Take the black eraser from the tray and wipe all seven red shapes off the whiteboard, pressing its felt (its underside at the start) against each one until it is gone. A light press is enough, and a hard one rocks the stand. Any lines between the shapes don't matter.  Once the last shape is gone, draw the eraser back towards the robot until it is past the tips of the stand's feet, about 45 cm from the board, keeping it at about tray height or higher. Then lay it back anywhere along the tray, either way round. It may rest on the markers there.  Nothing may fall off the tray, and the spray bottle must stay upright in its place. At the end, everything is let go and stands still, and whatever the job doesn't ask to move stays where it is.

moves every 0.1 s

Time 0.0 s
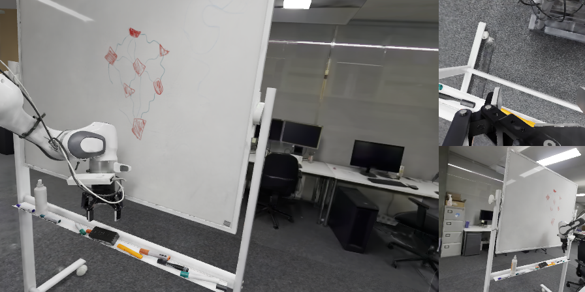C512 R411618421514596477401515501088e339508344

R496505501502506502500
R491509503503512505500
R485517506506522508500
R483522509508528511500
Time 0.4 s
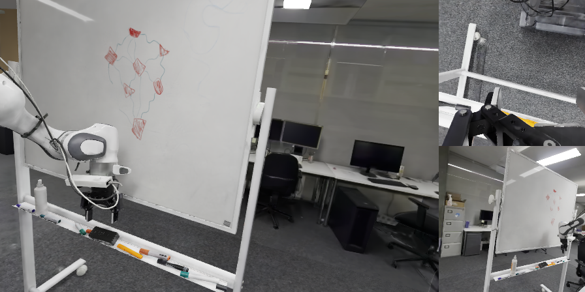C512 R407621421507598479401510514088e340508345

R483525513509533512500
R485526516510535512500
R487526520510535512500
R488525522509535512500
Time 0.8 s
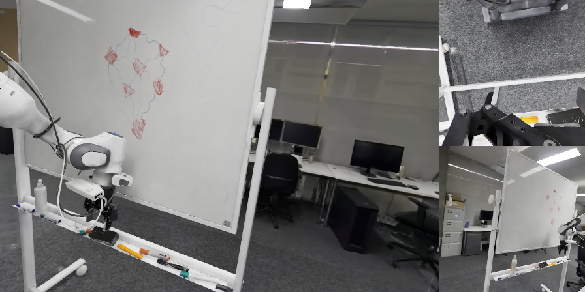C512 R401628426488599489411494545088e342509349

R489524524509536512500
R490523525509536512500
R492522526509536512500
R493521526509536512500
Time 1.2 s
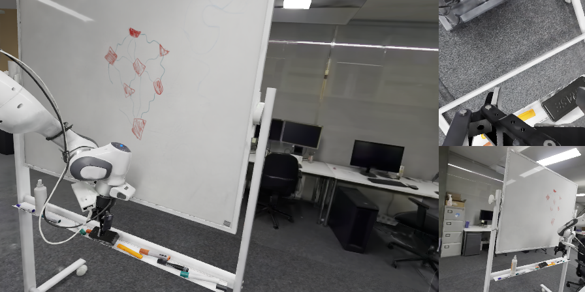C512 R397635434473596505434478572088e345509354

R495520527509536512500
R496520528509536512500
R497519529509536512500
R497518529508536512500
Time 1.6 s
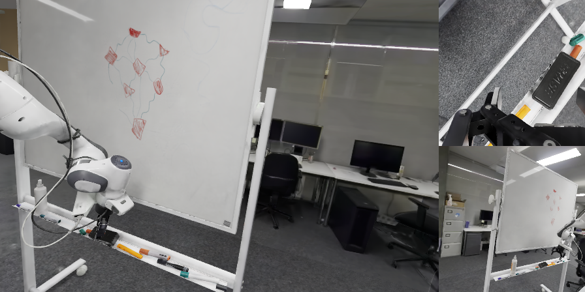C512 R394640443466590526466463586088e347511359

R498518530508536512500
R497517531508536512500
R497515528507532511500
R498514525505528510500
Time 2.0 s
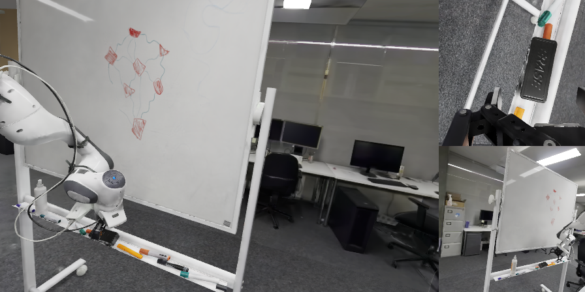C512 R393645451467583545502453588088e349512363

R499510519504522507500
R501508515503517505500
R501505509501511503500
R501503505500507501500
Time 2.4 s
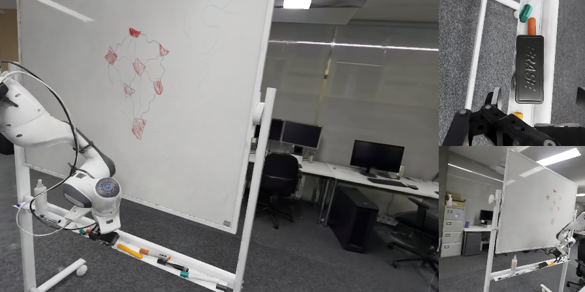C512 R392647455470579553518451585088e349513366

R502501502500504500500
R502500502500503500500
R501500502
hold
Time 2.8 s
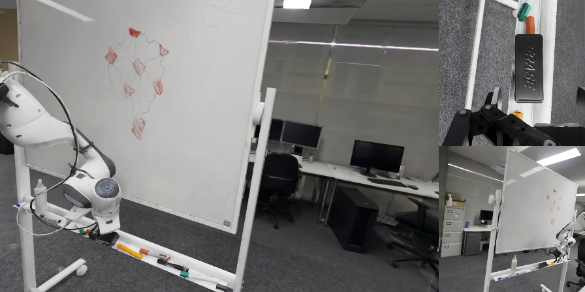C512 R393647456470579553519450585088e349513366

hold
hold
hold
hold
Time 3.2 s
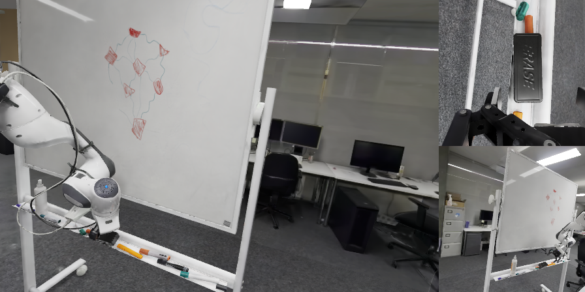C512 R393647456471579554520450584088e349513367

hold
hold
R494514508
R489528518
R484541526501498501500
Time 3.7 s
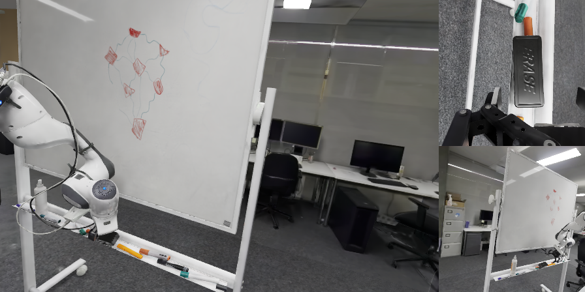C512 R390650458471579554523450584088e350514369

R484550532501497500500
R490547532501497499500
R495542530500497499500
R500529524
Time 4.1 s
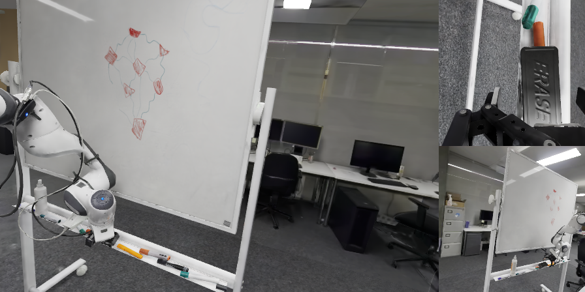C512 R384663465469579553522452585088e352520380

R504519519501498498500
R507509514502499498500
R507503510503499498500
R506500507502498498500
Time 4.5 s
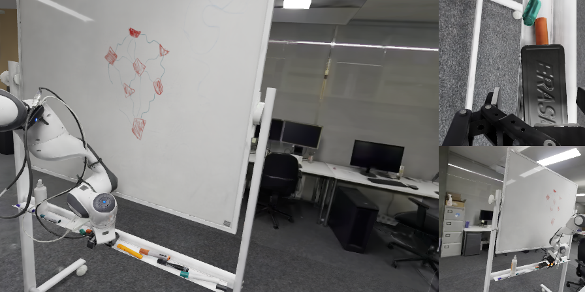C512 R384666467469579553522452585088e353523385

R506499506502498498500
R505499506502498498500
R505499505502498498500
R505500504
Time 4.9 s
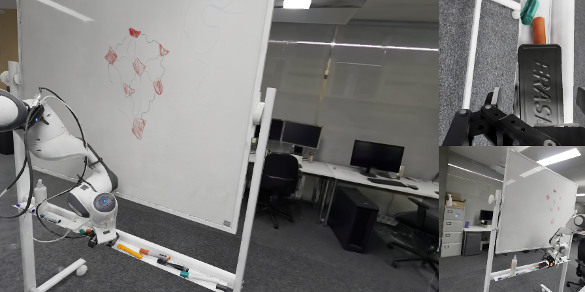C512 R384666468469579554521451584088e353523385

R504501503
R503501501
R502501500
hold
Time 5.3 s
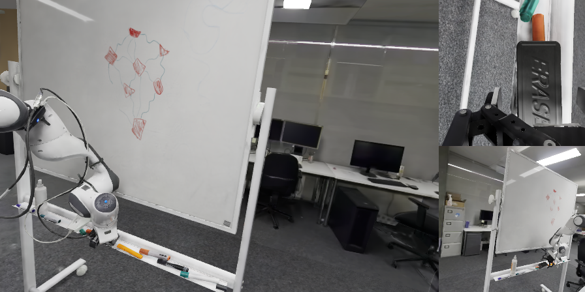C512 R385666469470579554520450584088e353524385

hold
hold
hold
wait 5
R499499500500500501460
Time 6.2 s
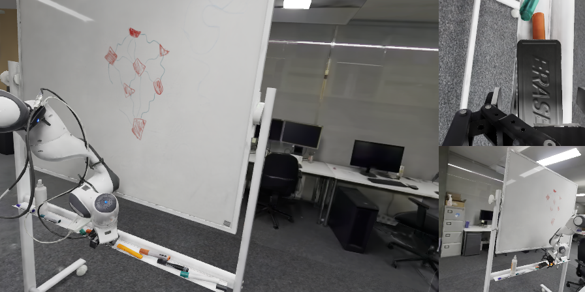C512 R385666469470579554520450584086e354524386

R499499500500500501460
R499499500500500501460
R499499500500500501460
R499499500500500501460
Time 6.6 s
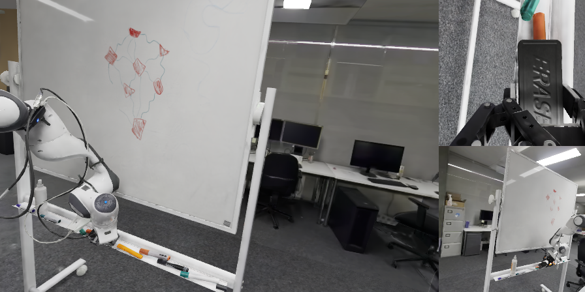C512 R385666468470579554520450584053e354523385

R499497499500500500460
R498498499500500500460
R498498499500500500460
R498498499500500500460
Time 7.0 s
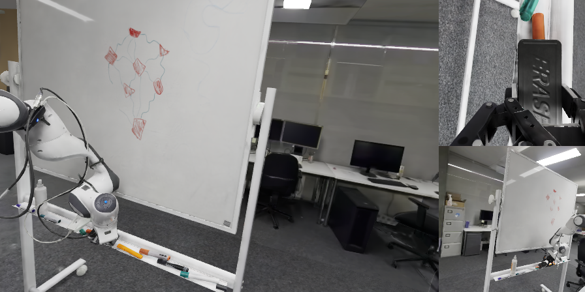C512 R385666469470579554520450584051e353523385

R499498499
R499498499
R499498499
R499498499
R499492498
R499486497
R498472493
R497461487501500500490
R498442475505501499490
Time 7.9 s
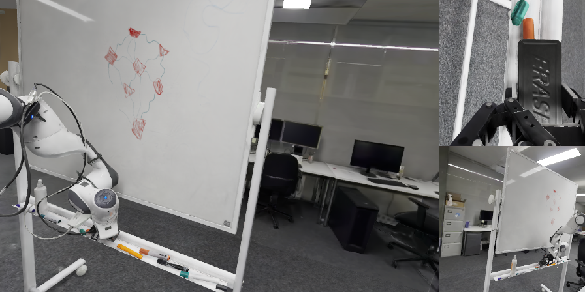C512 R386660469470578556520448583051e352520380

R500427464510501497490
R505417456513502497490
R507411453515501496490
R510409454516500496490
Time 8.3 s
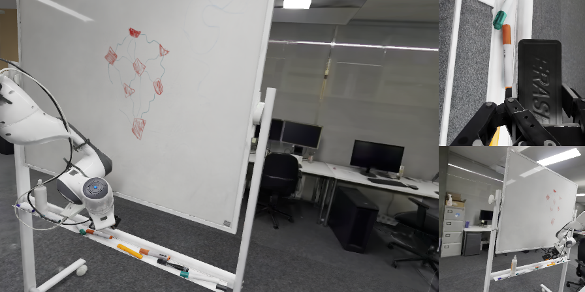C512 R390638461476572565520438576051e346512361

R511410457516499496490
R513412461516499496490
R514414465516499496490
R516415470516500497490
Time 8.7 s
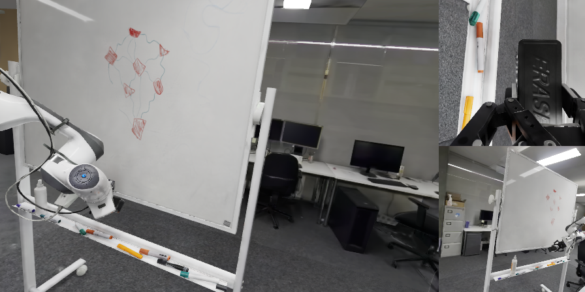C512 R397615453480563575517426566051e338508340

R518416473515500497490
R520417476515500497490
R522418478515500497490
R525417482515500497490
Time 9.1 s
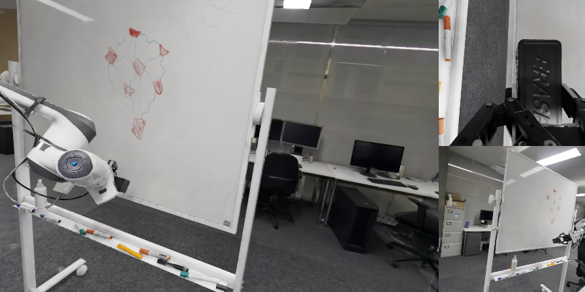C512 R405587446484548586513414550051e330510323

R528416486514500497490
R529416489514500497490
R530417491513500497490
R530418493513500497490
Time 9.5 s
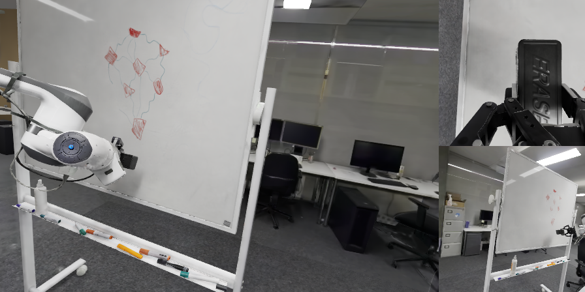C512 R413562443487534593509407535051e327512316

R530418495513500497490
R529416497514500497490
R528415499514500497490
R526414502515500498490
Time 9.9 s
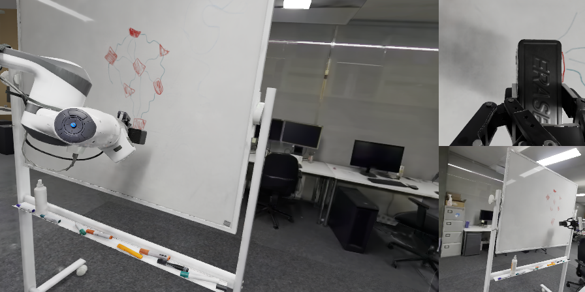C512 R421537441490520597504402521051e327513314

R524413505515500498490
R519422507513500498490
R516431508511500498490
R513449509508499499490
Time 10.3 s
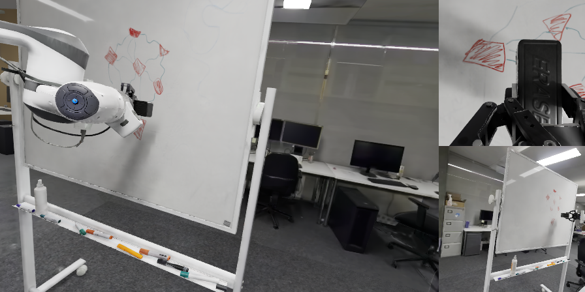C512 R425513441492506599500400506051e328513314

R511462509506499500490
R511479508503499501490
R510491508
R509498507
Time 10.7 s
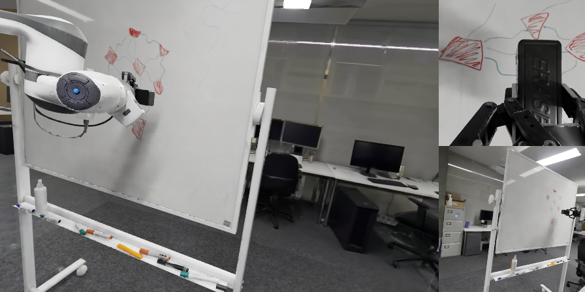C512 R426505441492502600499400502051e329513314

R508500507
R508500507
R508500507
R507500506
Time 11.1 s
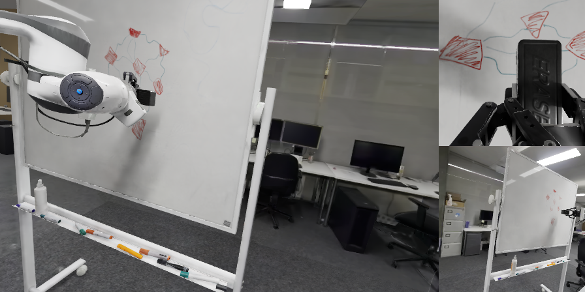C512 R427506442492502600500400502051e330512315

R505500505
R503500503
hold
hold
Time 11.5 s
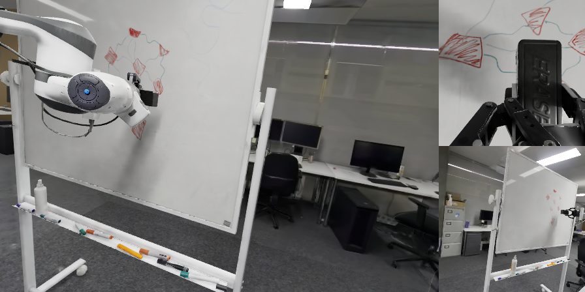C512 R428506443491503600501400503051e332512317

R499499498
R498499498
R498500498
R498500498
R498500498
R498500498
R498500498
R498500498
R498500498
R498501499
R499502499
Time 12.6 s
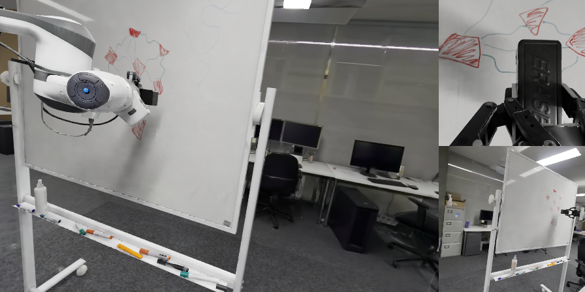C512 R428505443491502600501400502051e332512316

R499503500
R499503500
R499502500
hold
hold
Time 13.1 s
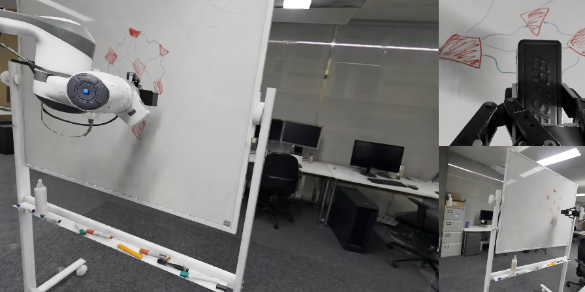C512 R428505443491502600501400502051e332511317

hold
R508500518
R518500537500499498490
R524498550
R531496559499500497490
R532494555499501497490
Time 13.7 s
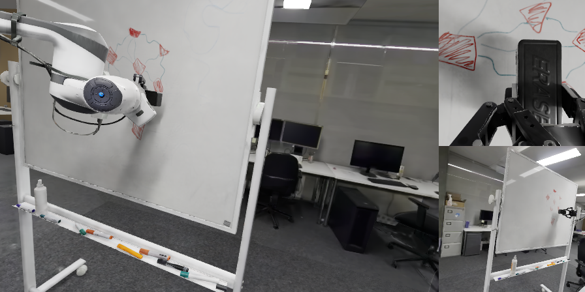C512 R430505453489501599502400502051e336510323

R530491548499501497490
R526484534499501497490
R522478524500501497490
R517466515
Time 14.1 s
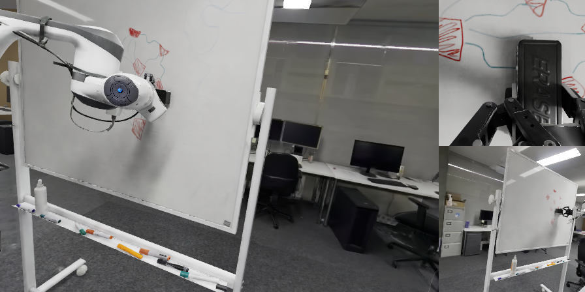C512 R435502461490502599500400502051e341508332

R513457511
R512444509
R511436510
R511427511497500498490
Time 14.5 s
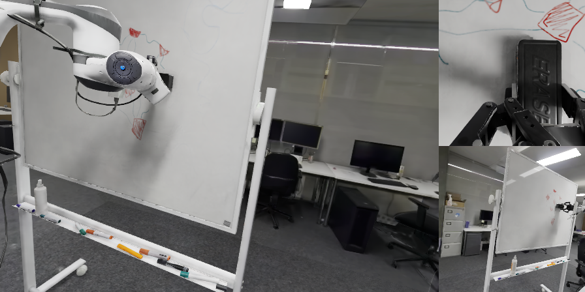C512 R436486461490499600501400499051e342508335

R510420513496500498490
R502418518496501498490
R494418523496501498490
R477427530496501498490
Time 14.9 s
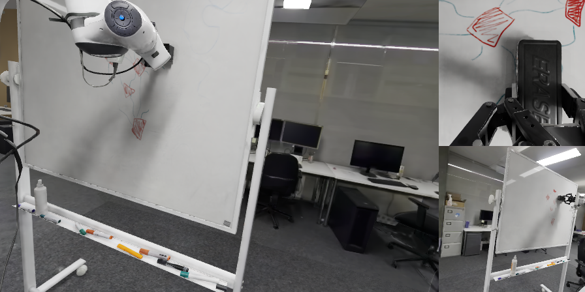C512 R433460461490499599501400499051e344508340

R463434534496501498490
R447450539496501499490
R438460540497502499490
R431478540498503499490
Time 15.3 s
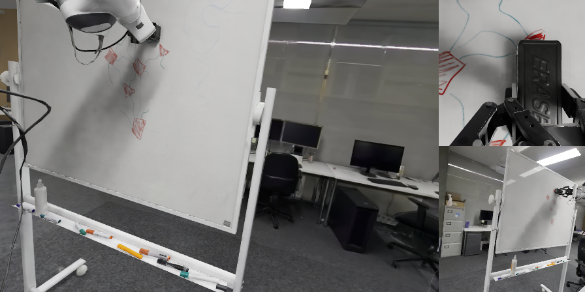C512 R416445469488502599500400502051e344508343

R426492536499503499490
R424514533
R424534531
R430554529
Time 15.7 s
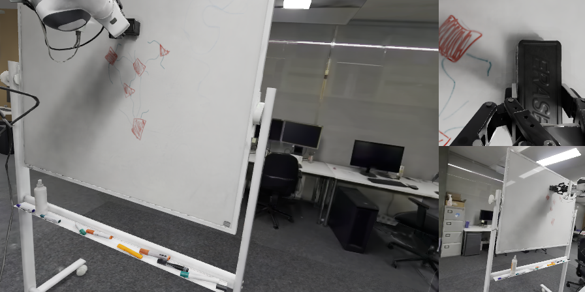C512 R394444478489500599500400500051e338508337

R434569526
R450583520497501499490
R464592515498501498490
R505582501498501498490
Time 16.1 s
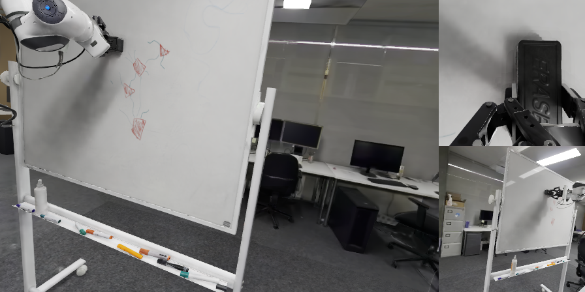C512 R378462482489501599501400501051e333509327

R539569490498502498490
R569543480498502498490
R583522476
R584520476
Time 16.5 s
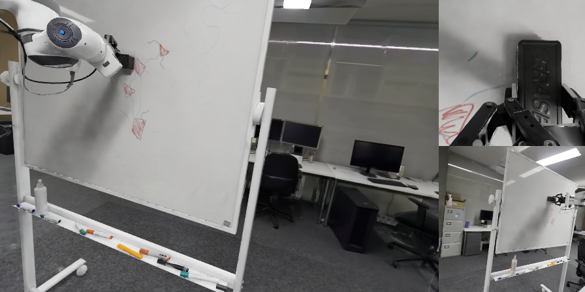C512 R396476475491503600501400503051e336510322

R578525480
R549544492
R524563503
R494577513
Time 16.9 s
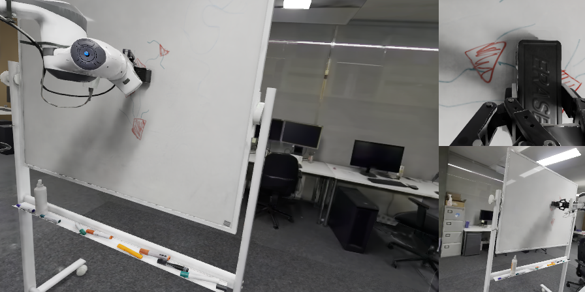C512 R412488470491502600501400502051e339510322

R476583517
R480590512
R490598509498501498490
R506601503498501498490
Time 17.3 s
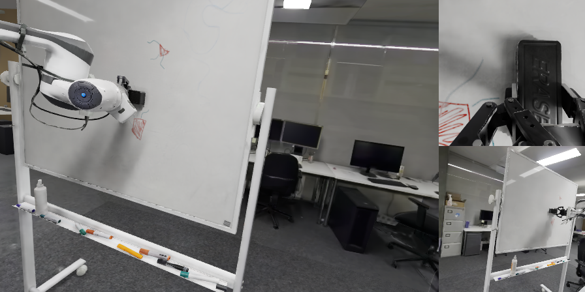C512 R407511471489500599502400500051e339511318

R520600498498502497490
R526598496498502497490
R527593496498501497490
R523585498499501497490
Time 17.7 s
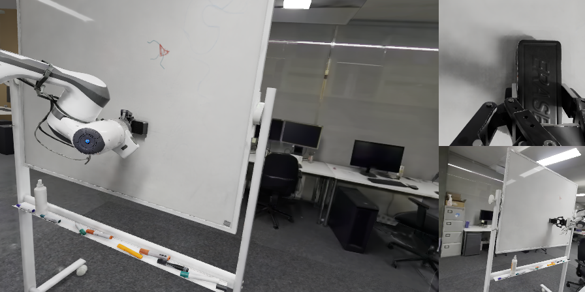C512 R413539468490502600502400502051e342511319

R519577500
R504564472
R491554443500500497490
R489531447
